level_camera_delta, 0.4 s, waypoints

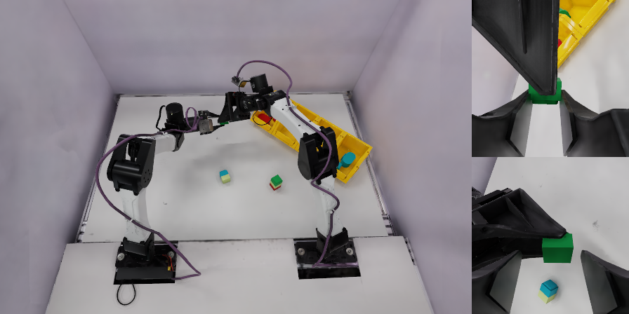R -39 781 643, -83 51 23, 54 62 56, 67. L -58 797 644, 96 9 26, 15 59 -79, 31. Camera 947, 0 86 51, 100 0 0

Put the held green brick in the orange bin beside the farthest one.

R498504508502502499497 L500500500500500500469
